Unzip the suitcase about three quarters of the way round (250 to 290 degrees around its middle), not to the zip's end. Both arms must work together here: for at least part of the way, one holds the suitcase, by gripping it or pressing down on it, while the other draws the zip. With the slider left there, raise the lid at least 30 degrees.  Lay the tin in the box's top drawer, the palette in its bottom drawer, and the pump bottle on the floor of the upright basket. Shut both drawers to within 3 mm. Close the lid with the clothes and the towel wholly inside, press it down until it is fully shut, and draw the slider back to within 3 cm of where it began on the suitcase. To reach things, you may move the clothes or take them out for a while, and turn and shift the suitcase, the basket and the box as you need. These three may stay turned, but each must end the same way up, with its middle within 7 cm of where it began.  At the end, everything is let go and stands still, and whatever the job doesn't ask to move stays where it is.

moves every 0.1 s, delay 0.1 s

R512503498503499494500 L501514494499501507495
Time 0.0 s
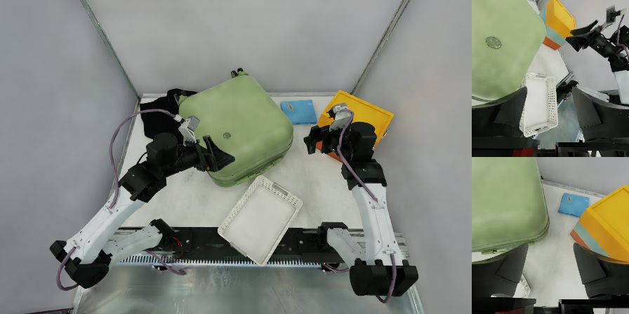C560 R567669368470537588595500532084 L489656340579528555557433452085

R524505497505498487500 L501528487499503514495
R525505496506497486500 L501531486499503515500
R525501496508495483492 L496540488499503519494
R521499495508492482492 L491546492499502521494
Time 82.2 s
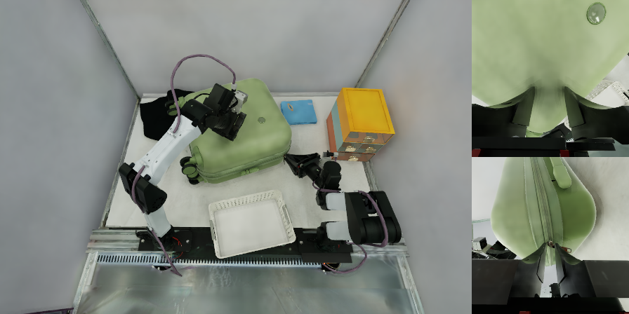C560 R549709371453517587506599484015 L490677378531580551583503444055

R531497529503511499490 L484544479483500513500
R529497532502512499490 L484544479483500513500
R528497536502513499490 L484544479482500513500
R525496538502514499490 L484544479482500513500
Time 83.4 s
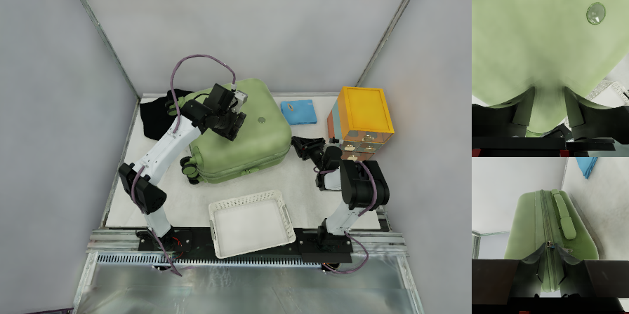C560 R557708392465513593505599488015 L490677378532580551583503444055

R493498523497501500490 L484544479482500513500
R493498523497499500490 L484544479482500513500
R493499521497499500490 L485544480482500513500
R493499519498498500490 L485544480483500513500
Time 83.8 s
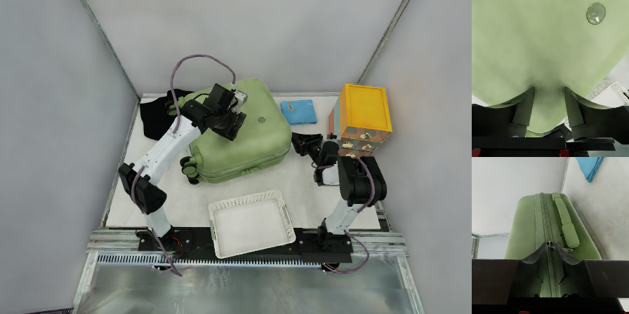C560 R556708397464514592506599487015 L490677378532580551583503444055

R493499518 L485544480483500513500
R493499517497498500490 L485544480483500513500
R494499515 L485544480483500513500
R495499512 L484544480482500513500
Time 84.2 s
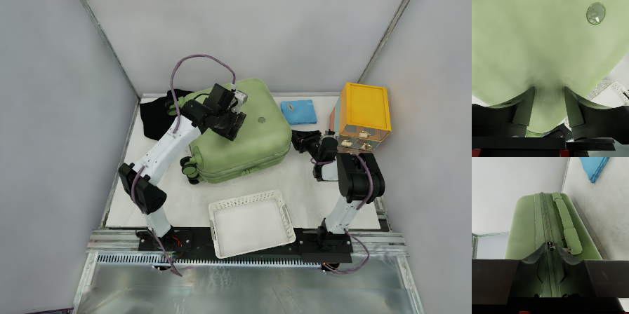C560 R555708400462514591506599487015 L490677378532580551583503444055

R496499510 L484544479482500513500
R496499508 L484544479482500513500
R496499508 L485544480483500513500
R496499508 L485544480483500513500
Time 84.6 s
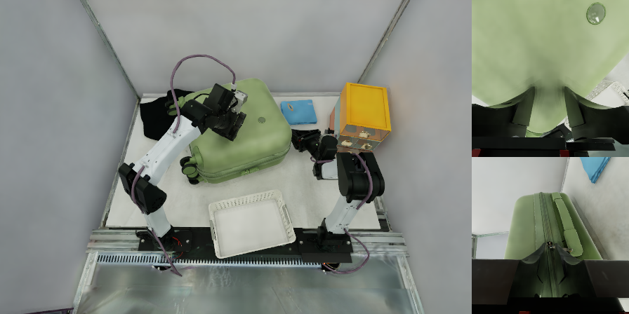C560 R554708401461515591506599486015 L490677378532580551583503444055

R496499508 L485544480483500513500
R497499506 L485544480483500513500
R498499504 L485544480482500513500
R499499502 L484544480482500513500
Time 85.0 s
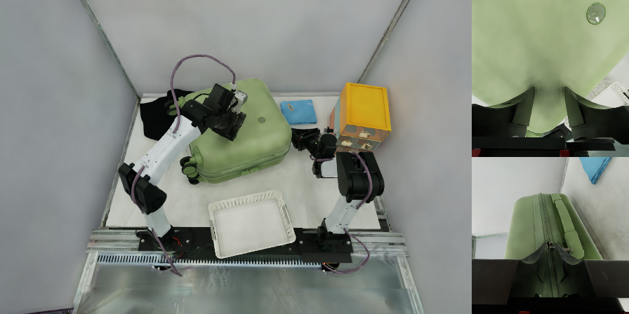C560 R554708402462516591507599485015 L490677378532580551583503444055

L484544479482500513500
L485544480483500513500
L485544480483500513500
L485544480483500513500
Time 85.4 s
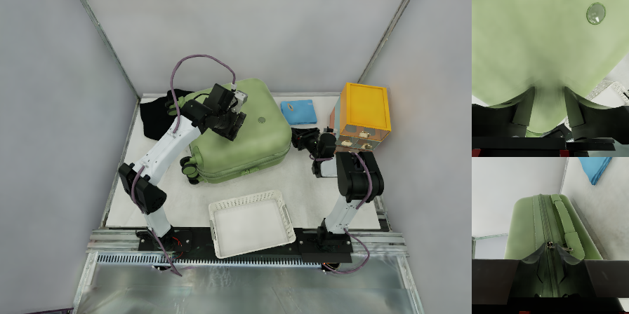C560 R554708403462517591507599485015 L490677378532580551583503444055

R494500514499496501490 L485544480483500513500
R489500528498492500490 L484544480482500513500
R489500529498491500490 L484544480482500513500
R488501532498490499490 L484544480482500513500
R488501532498489498490 L485544480483500513500
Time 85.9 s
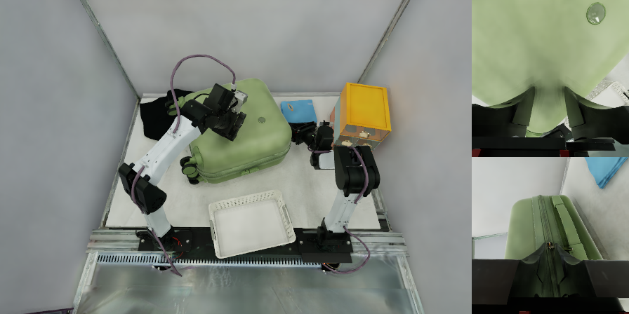C560 R551708410457518588507598483015 L490677378532580551583503444055

R491501525499491498490 L486544480483500513500
R490501527499494498490 L485544480483500513500
R490502529500497498490 L485544480483500513500
R487502539500498498490 L484544480482500513500
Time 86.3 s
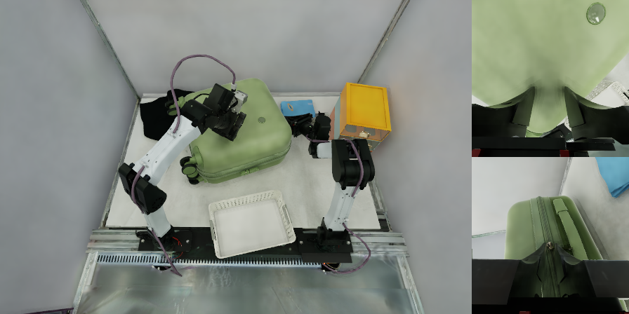C560 R547708419450520584508598481015 L490677378532580551583503444055

R486502543 L484544480482500513500
R486503543 L484544479482500513500
R486503543 L485544480483500513500
R486504540 L485544480483500513500
